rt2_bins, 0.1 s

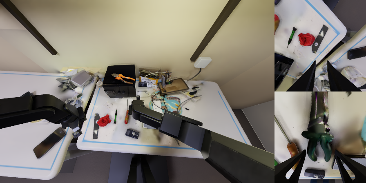R 391 22 24, -3 0 -100, -5 -100 0, 81. L 308 346 157, 0 1 -100, -58 82 1, 29. Base. Camera 216 27 662, 50 0 -87, 1 -100 1

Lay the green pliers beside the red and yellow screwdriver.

0 128 128 143 129 127 128 45 128 128 128 128 128 128 180 128 128 128
